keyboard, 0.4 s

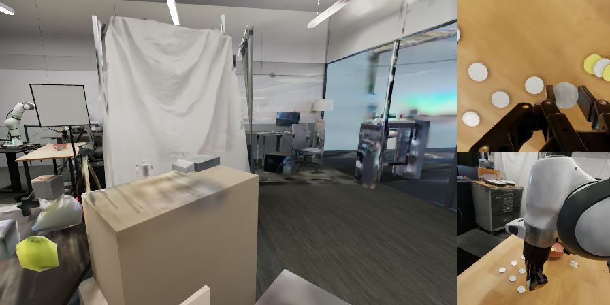R -2605 535 3506, 0 100 0, -90 0 43, 27. Camera 615, 0 20 98, 100 0 0

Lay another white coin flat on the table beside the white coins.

> d37 f39 s52 e11 x27
